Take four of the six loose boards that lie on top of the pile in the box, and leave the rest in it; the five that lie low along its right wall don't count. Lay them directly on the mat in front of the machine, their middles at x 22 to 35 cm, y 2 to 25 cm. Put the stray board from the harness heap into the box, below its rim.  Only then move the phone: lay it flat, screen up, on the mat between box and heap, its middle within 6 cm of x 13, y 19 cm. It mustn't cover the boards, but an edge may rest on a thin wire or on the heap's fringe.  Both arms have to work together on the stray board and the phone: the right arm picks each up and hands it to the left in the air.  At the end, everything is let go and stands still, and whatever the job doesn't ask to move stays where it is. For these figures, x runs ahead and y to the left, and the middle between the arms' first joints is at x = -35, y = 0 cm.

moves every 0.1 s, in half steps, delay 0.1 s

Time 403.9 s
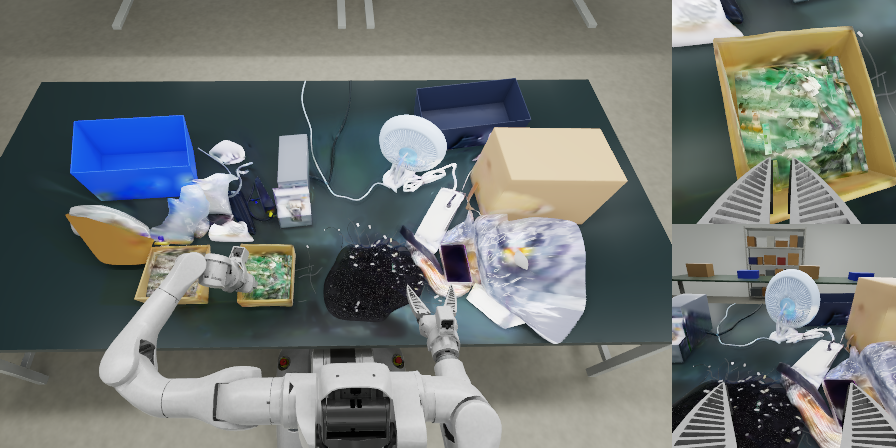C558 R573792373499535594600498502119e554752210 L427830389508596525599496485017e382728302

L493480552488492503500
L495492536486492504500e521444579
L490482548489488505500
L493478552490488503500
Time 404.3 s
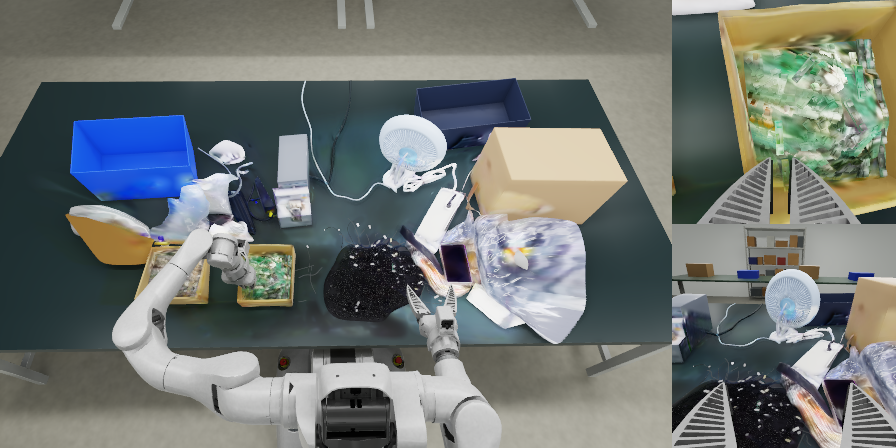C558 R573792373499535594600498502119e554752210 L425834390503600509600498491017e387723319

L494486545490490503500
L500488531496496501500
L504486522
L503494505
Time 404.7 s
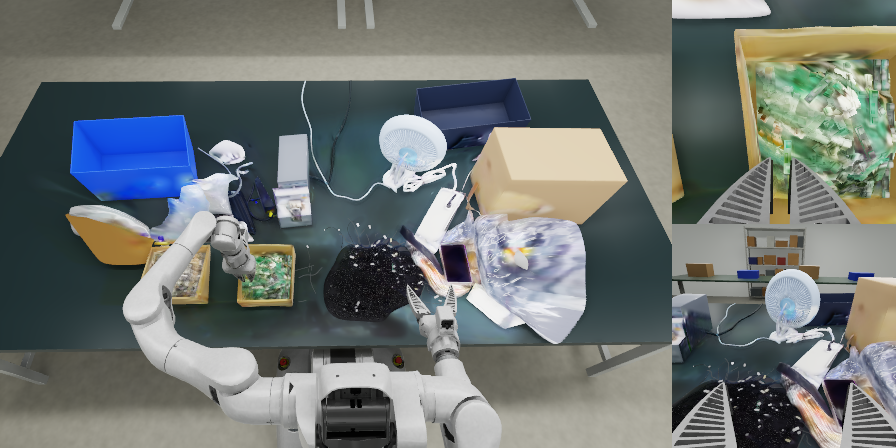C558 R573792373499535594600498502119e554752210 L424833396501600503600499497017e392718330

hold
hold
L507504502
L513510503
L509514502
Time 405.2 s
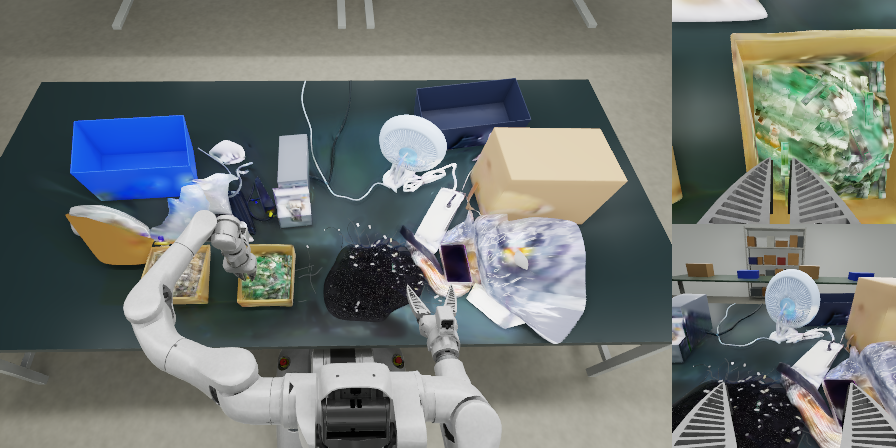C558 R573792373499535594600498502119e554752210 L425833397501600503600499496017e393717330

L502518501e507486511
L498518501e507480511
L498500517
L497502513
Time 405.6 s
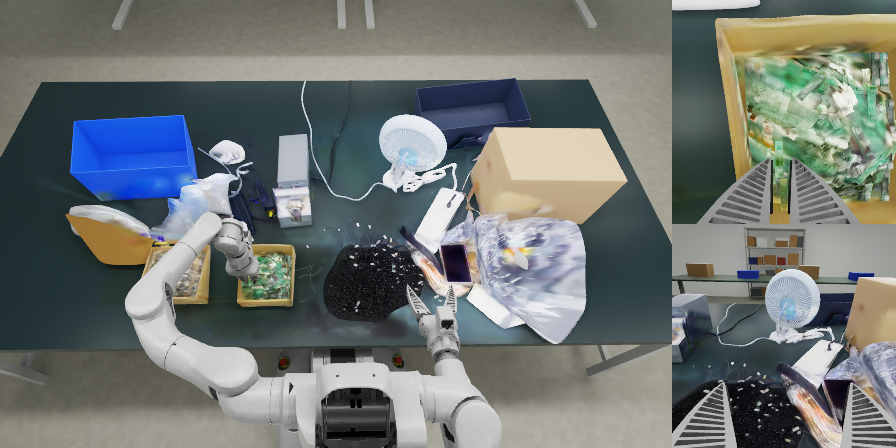C558 R573792373499535594600498502119e554752210 L426837396501600502600499496017e394716332

L497506505
L499506502e506482509
L498508501e507476511
L500500500500500500500
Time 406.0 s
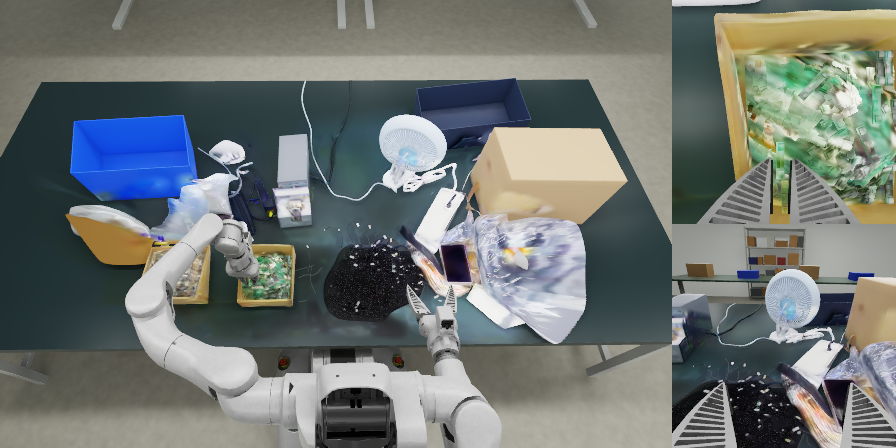C558 R573792373499535594600498502119e554752210 L426839395501600502600499496017e394715333

L500500500
L499500490
L497494497
hold
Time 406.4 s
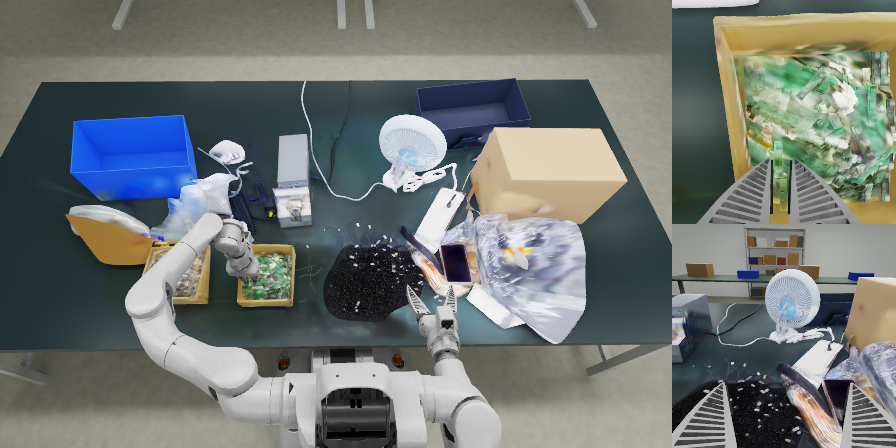C558 R573792373499535594600498502119e554752210 L426837395501600502600499496017e394716332

hold
hold
L497504503
L496508507502498501500
L495506505
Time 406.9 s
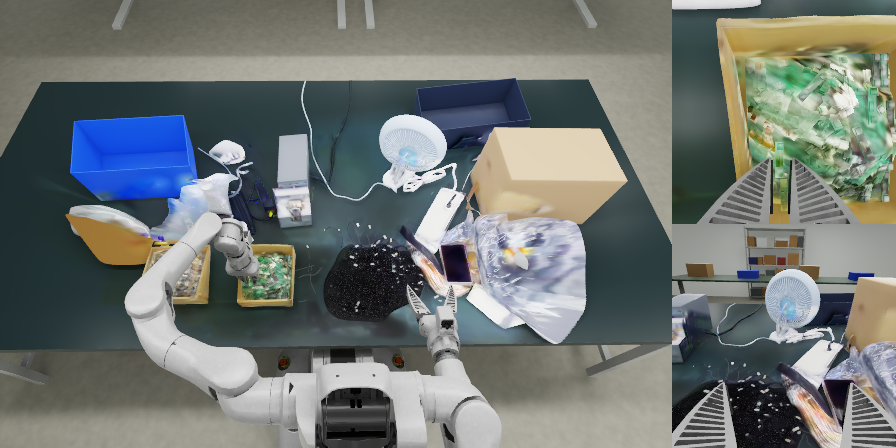C558 R573792373499535594600498502119e554752210 L426837396501600502600499497017e394715332

L499504502e500492500
L499502502e501490502
L499494511
L498498507
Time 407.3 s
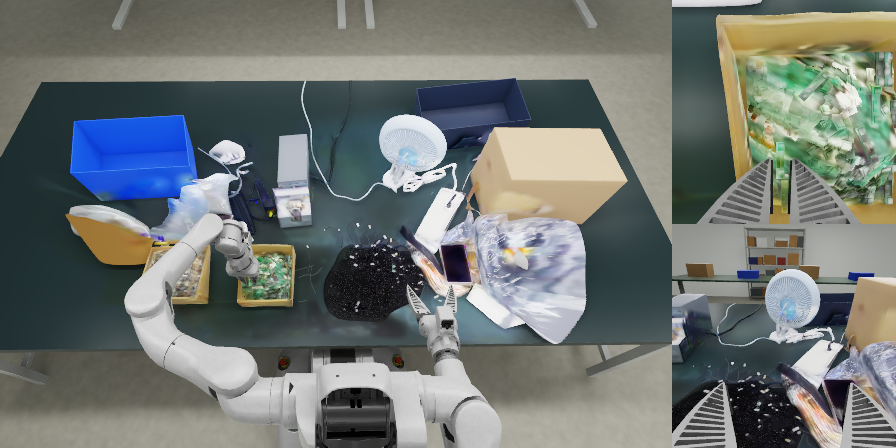C558 R573792373499535594600498502119e554752210 L426838396501600502600499497017e394715333

L499502502
L498502501
hold
hold
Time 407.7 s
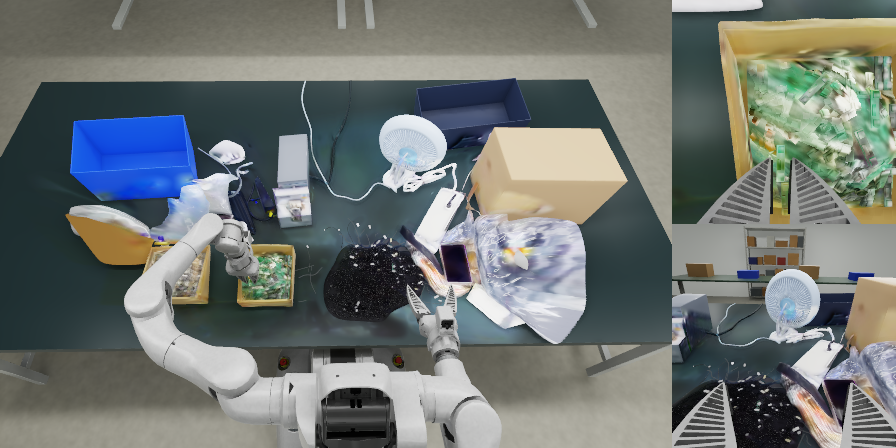C558 R573792373499535594600498502119e554752210 L426838396501600503600499497017e394715333

L499502502
L499504504
hold
Le503490503
Le501490502
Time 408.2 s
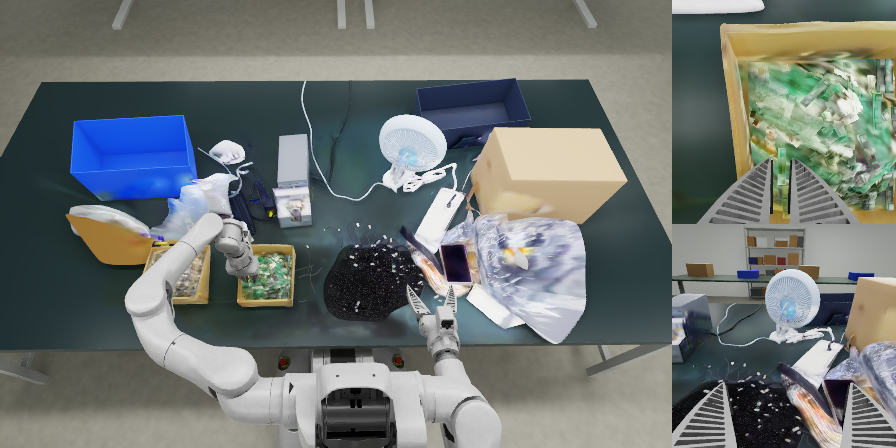C558 R573792373499535594600498502119e554752210 L425839397501600503600499497017e394715333

L502494506
L503496503
hold
hold
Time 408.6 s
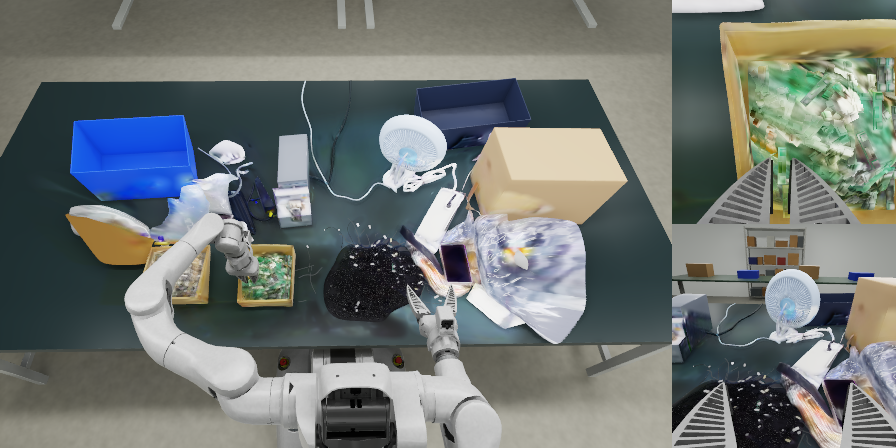C558 R573792373499535594600498502119e554752210 L425838397501600503600500497017e395714333

hold
hold
hold
hold
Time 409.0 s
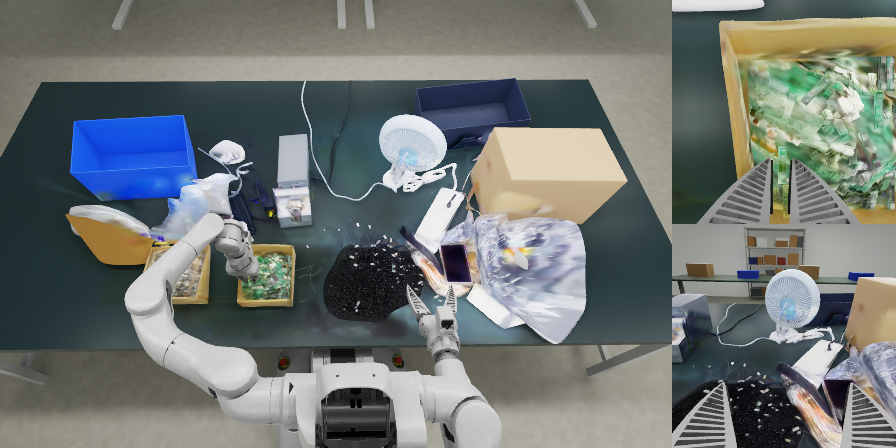C558 R573792373499535594600498502119e554752210 L425838397500600503600500497017e395714333

hold
L500500500500500500489
L500500500500500500489
hold
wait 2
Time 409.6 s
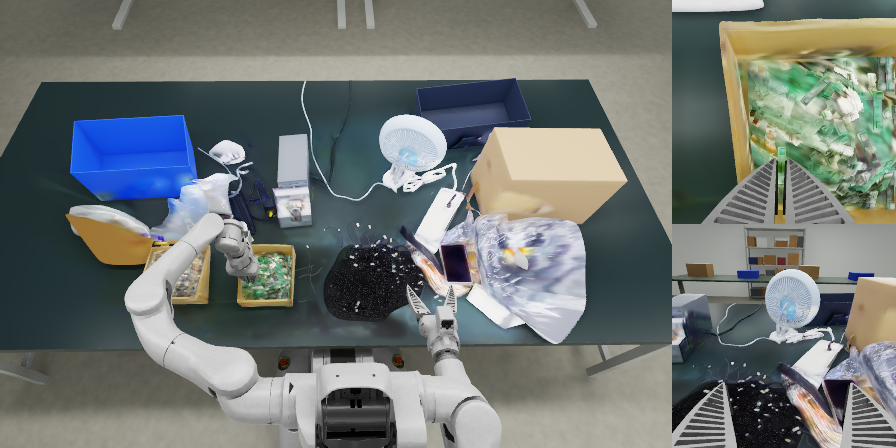C558 R573792373499535594600498502119e554752210 L425838397500600503600500497007e395713333

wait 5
L502470501
L505440503
L536436534506502500500
L572446561510504499500
L601470576512506499500e552472556
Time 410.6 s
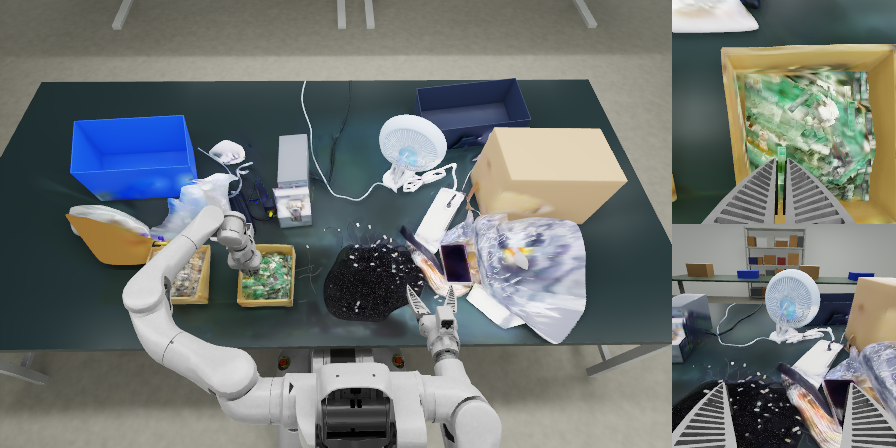C558 R573792373499535594600498502119e554752210 L431829401501600505600499497007e396710335

L608488585512506499500e567476565
L611484598516508500500
L611492590515508500500
L614500583512506499500
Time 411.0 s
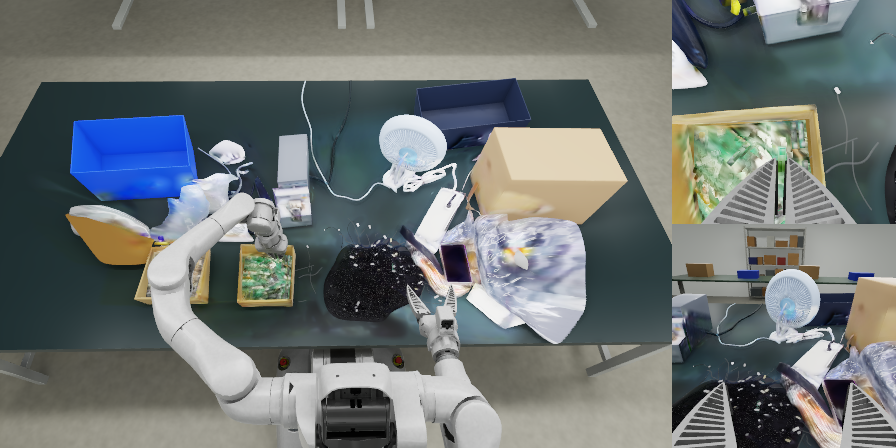C558 R573792373499535594600498502119e554752210 L453826417502599514600499493007e409707347

L615504581512506499500
L614504579512508499500e606494548
L616504578512508499500e617494541
L596526578513506501500
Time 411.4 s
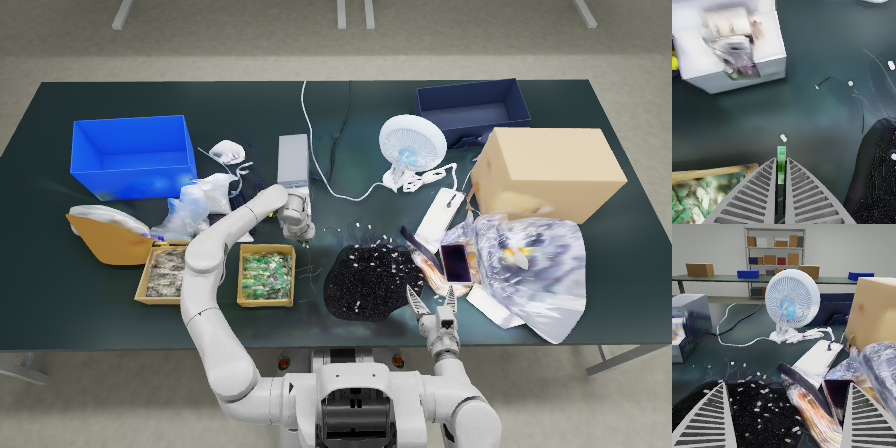C558 R573792373499535594600498502119e554752210 L475827433505598521599498488007e428708356

L578566560510504499500
L542594524
L515596502
L499572496
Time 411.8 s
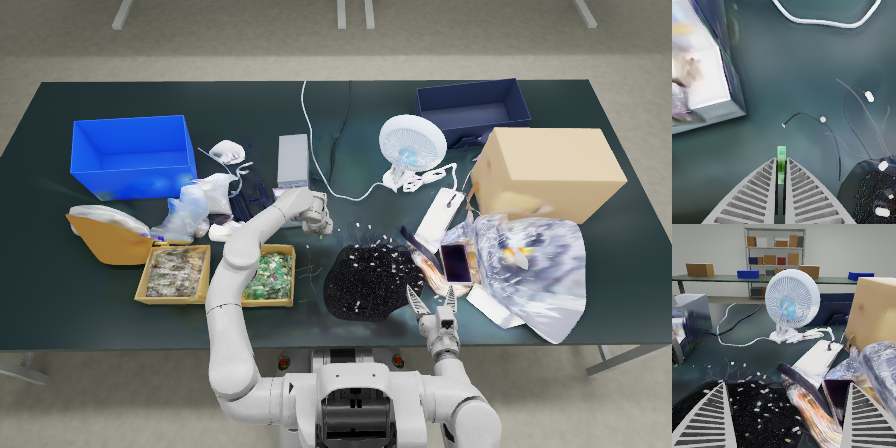C558 R573792373499535594600498502119e554752210 L488838444506596528599498486007e446714361

L499550496
L498526499499500502511
L497512497499500502511
L497506495499500502507
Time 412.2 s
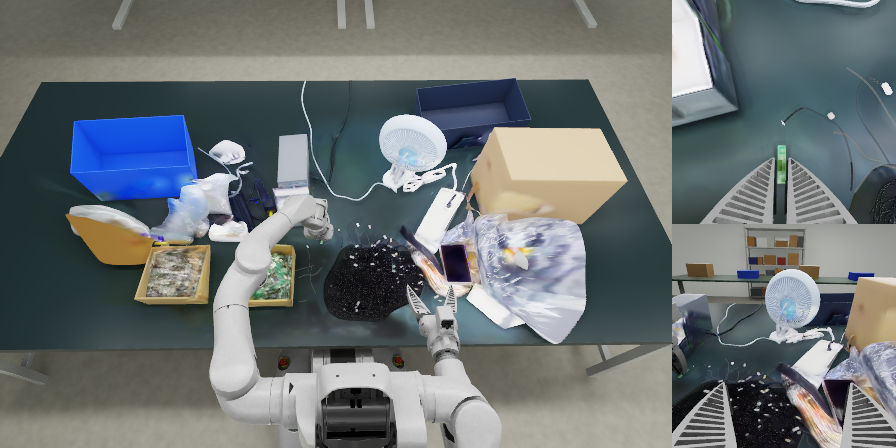C558 R573792373499535594600498502119e554752210 L488846445506596527599498486013e451719361

L494506493
L494506493
L497506495
L497504495
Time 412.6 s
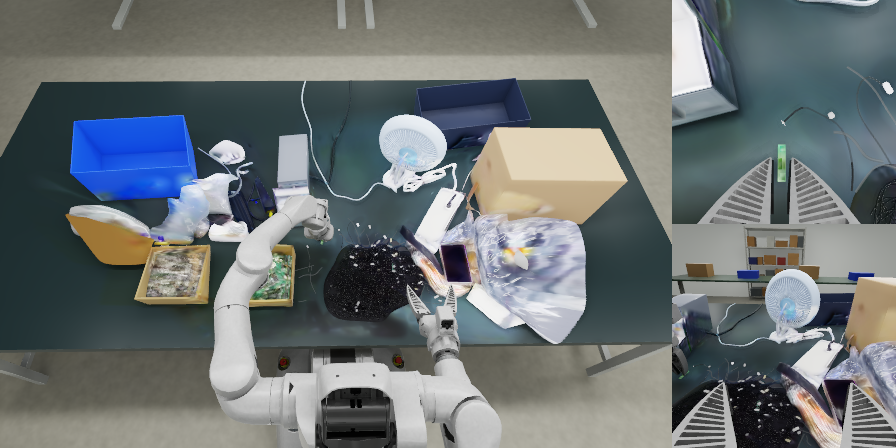C558 R573792373499535594600498502119e554752210 L488847444505596527599499486016e452719361

Le492506500
hold
L495506497
L496500501
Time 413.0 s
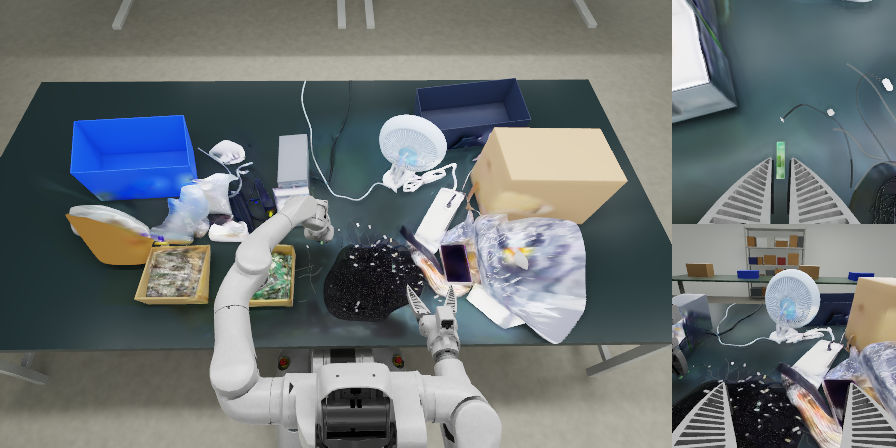C558 R573792373499535594600498502119e554752210 L488847444505596527599499486016e451720360

L502498501
hold
hold
hold
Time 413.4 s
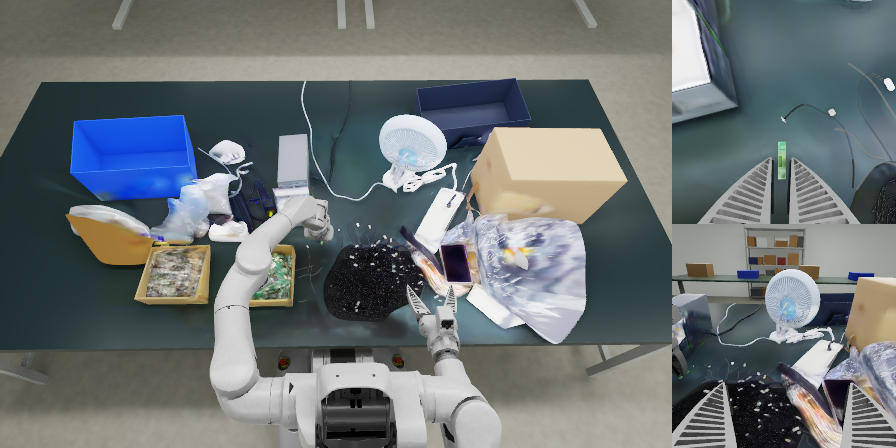C558 R573792373499535594600498502119e554752210 L488847444505596527599499486016e451720360

hold
L498474501
L499446498
L492406494
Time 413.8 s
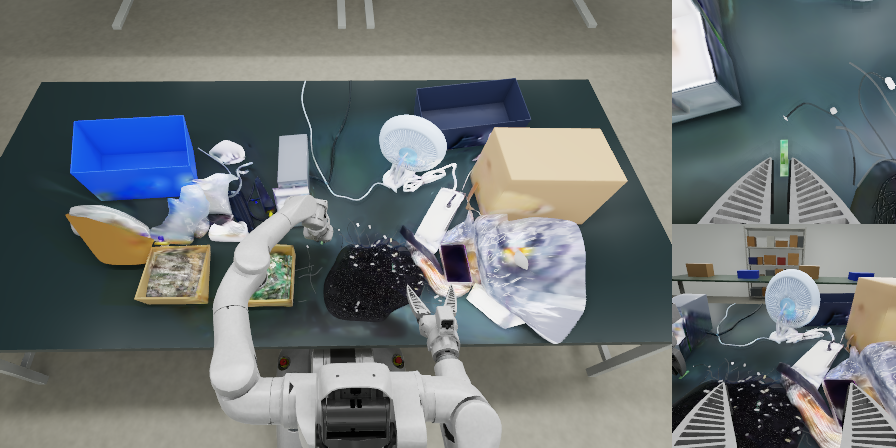C558 R573792373499535594600498502119e554752210 L487844443504596526599500486016e449718360

L481382491501502498500
L437412475494520502500
L402450460489536505500
L383476451488538508500e437466482
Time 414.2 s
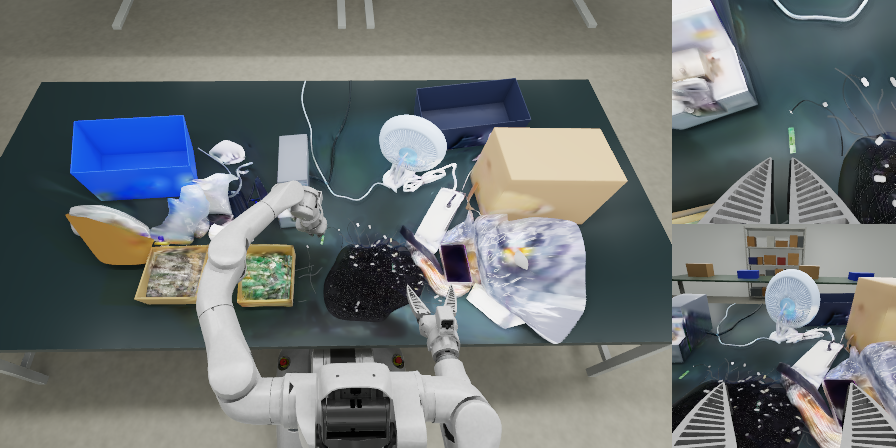C558 R573792373499535594600498502119e554752210 L480828438506597523597499476016e436709359

L384484446488536508500
L395490448487534506500
L404490451487532506500
L409490454489530505500
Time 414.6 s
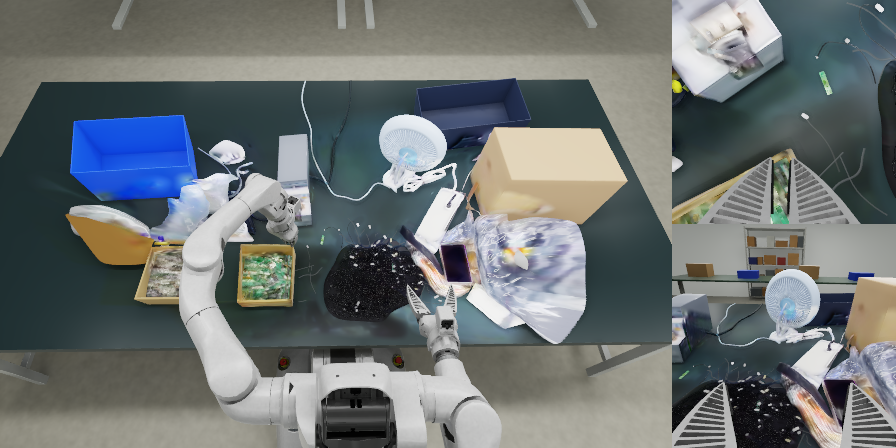C558 R573792373499535594600498502119e554752210 L457826428505599512587501450016e424703355

L409488456489530505500
L420502464490528503500e476462482
L433514473494526502500e484474486
L467522494500516500500
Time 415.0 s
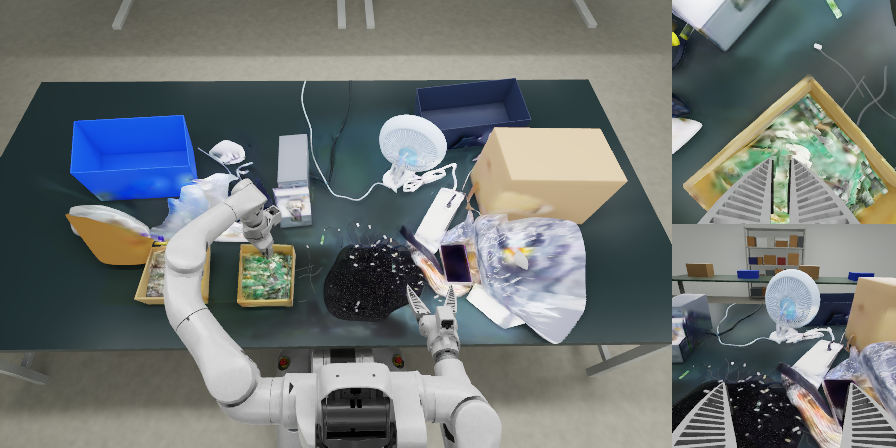C558 R573792373499535594600498502119e554752210 L437829417502600502575500433016e419698352

L497530505501506498500
L503524503
L504512499
L504502501
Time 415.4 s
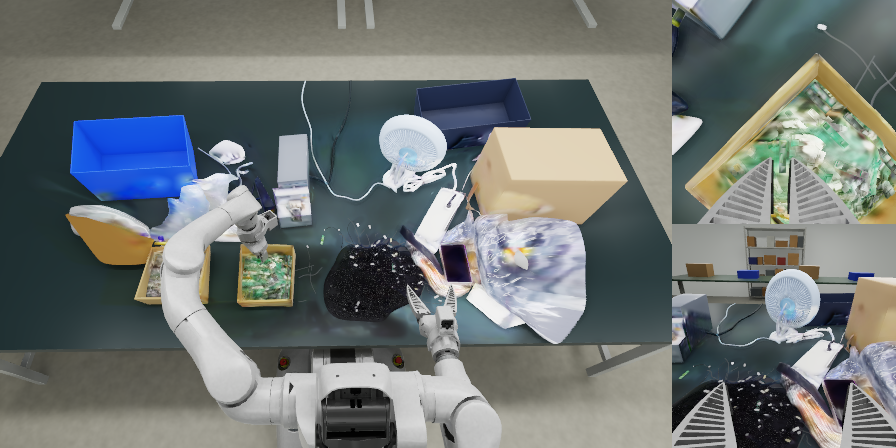C558 R573792373499535594600498502119e554752210 L434833416502600502572499430016e418699351

L505500503
L505500503
L505500503
hold
hold
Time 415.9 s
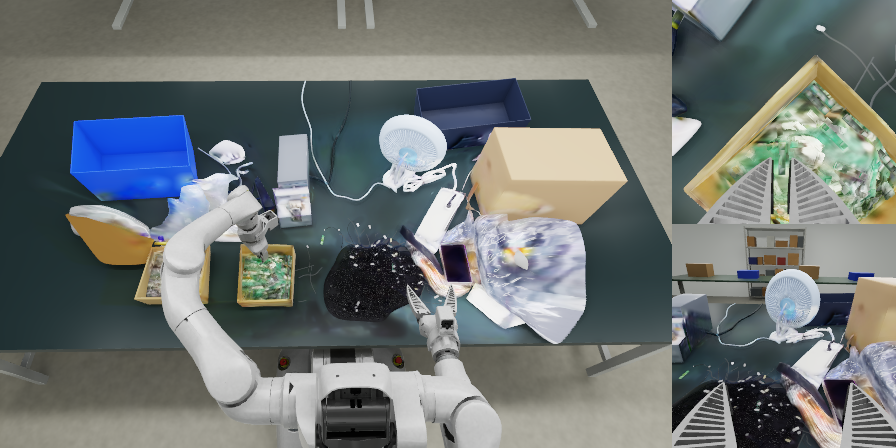C558 R573792373499535594600498502119e554752210 L435833417503600502571499430016e418699351

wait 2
L500512500
L500524500
L500524500
L500518500
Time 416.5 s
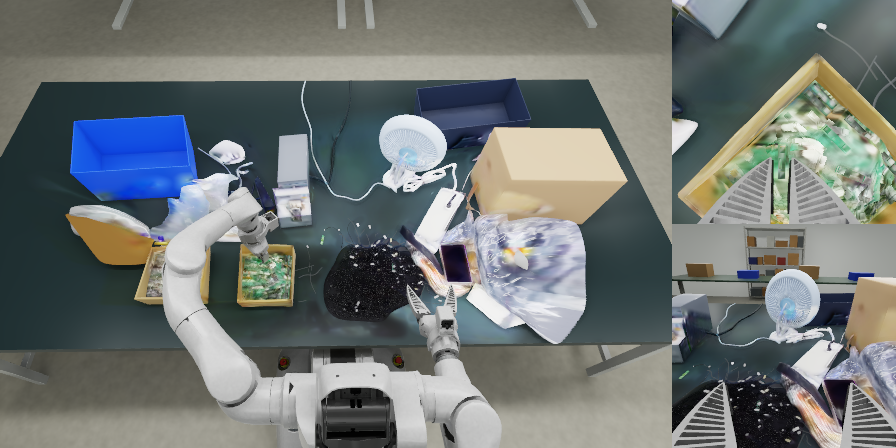C558 R573792373499535594600498502119e554752210 L435836417503600502571499430016e418700352

L500512500
L500508500
L501506502
L501504502
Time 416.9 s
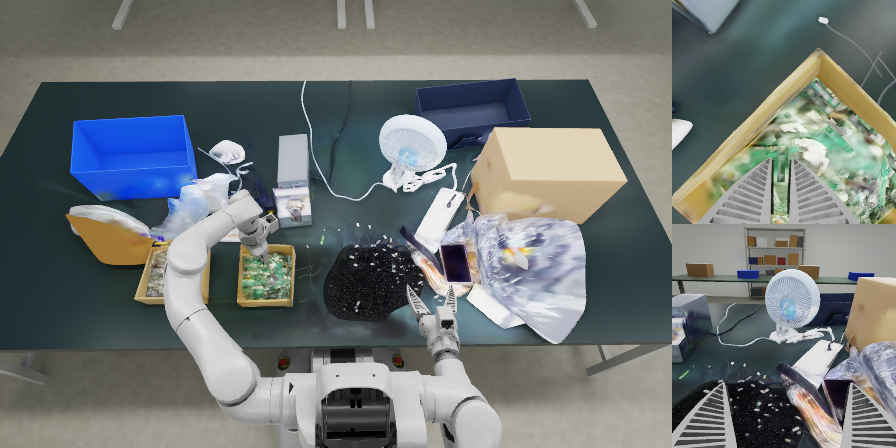C558 R573792373499535594600498502119e554752210 L435838416503600501571499430016e419702352

hold
hold
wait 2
L501500502500500500490
L501500502500500500490
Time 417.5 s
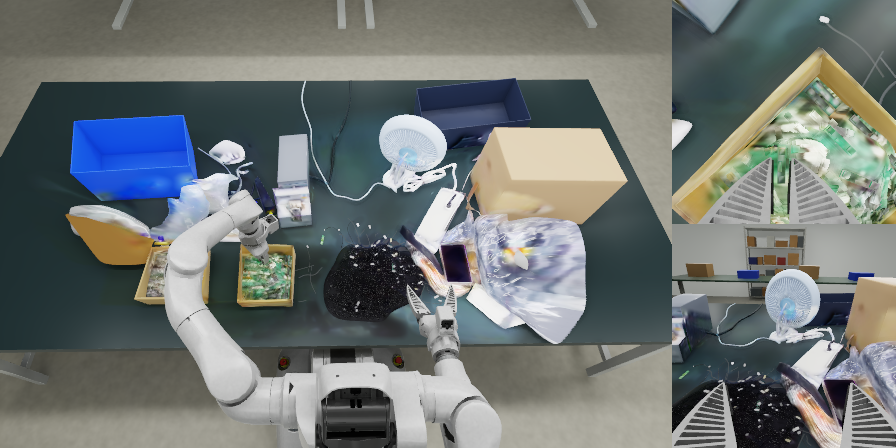C558 R573792373499535594600498502119e554752210 L434839417503600502571499430012e419702352

hold
hold
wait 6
L502470501
L505442503
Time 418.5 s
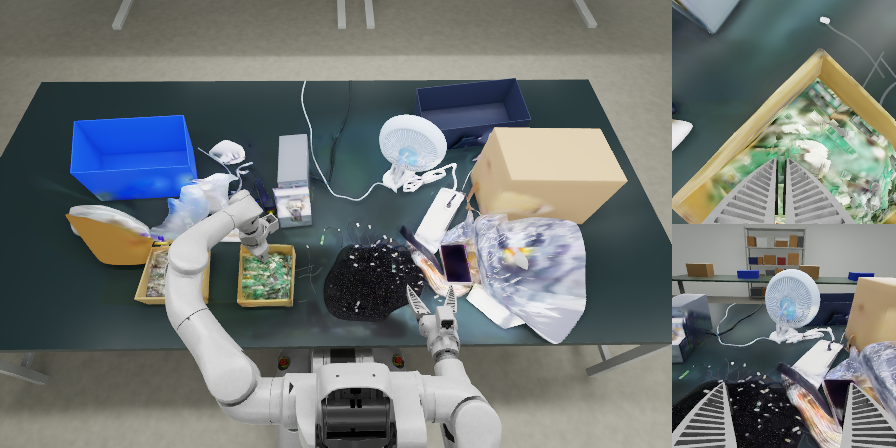C558 R573792373499535594600498502119e554752210 L435838417503600501571499430007e419702352

L535432524506484498500
L565438542511470495500
L579472541509466495500
L581502538507464496500
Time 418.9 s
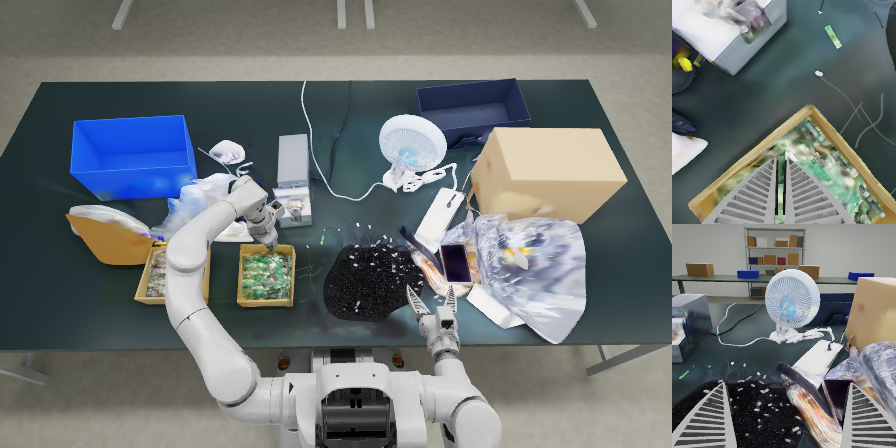C558 R573792373499535594600498502119e554752210 L446825425506599509580501440006e420698352

L588512536507464496500
L591514538509464495500e549522522
L602514547511462495500e558522522
L609500568515458494500
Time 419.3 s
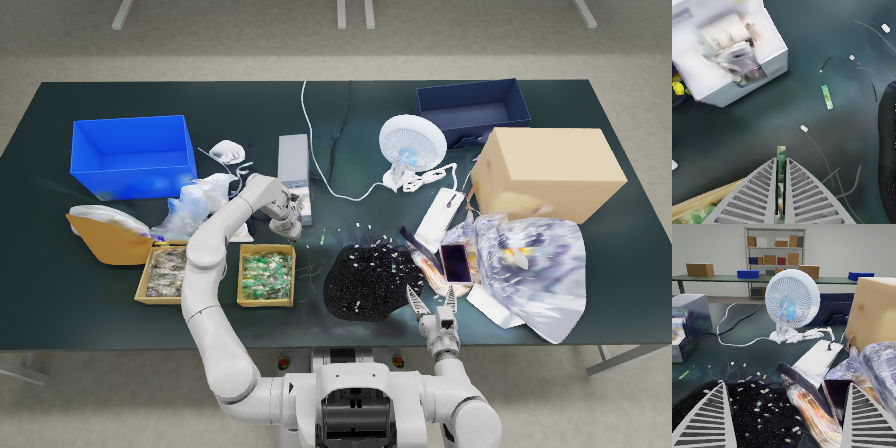C558 R573792373499535594600498502119e554752210 L465826434506598518593501464006e429704357

L595540551511468493500
L572580537507478496500
L539594514503488497500
L515592500e540558502
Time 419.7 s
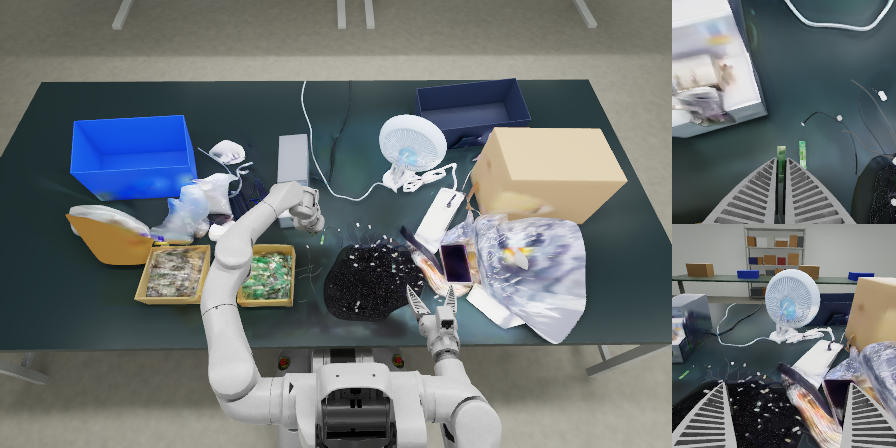C558 R573792373499535594600498502119e554752210 L481834445506596527599499485006e442712360

L501568496
L504548493
L501522498498500501512
L499508498499500502512
